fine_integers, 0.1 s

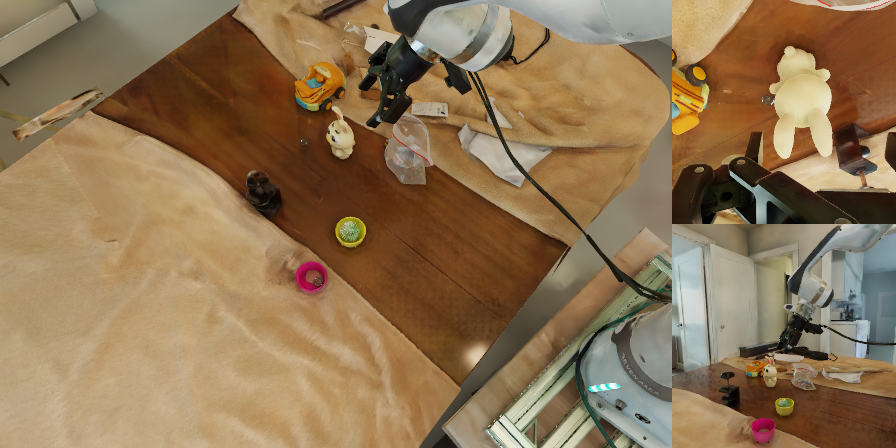R 638 34 151, 29 45 -84, -84 54 0, 88. Camera 186 478 896, 36 -28 -89, -65 -76 -2
63767,3414,15132,-12558,22957,3665,8840

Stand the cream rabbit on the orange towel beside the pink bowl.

64401,4500,13168,-13158,22626,3940,8804
